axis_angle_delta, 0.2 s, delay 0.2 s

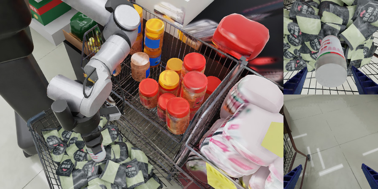R 447 -213 247, 82 13 -56, 16 -99 0, 103. L 369 217 229, 3 2 -100, 98 17 3, 79. Camera 700 262 1001, -50 19 -84, 35 94 1

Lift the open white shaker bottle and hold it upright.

left position: 0.1 0.1 -1.3; rotation: 0.70 0.72 -0.04 0.1; gripper: 7.9
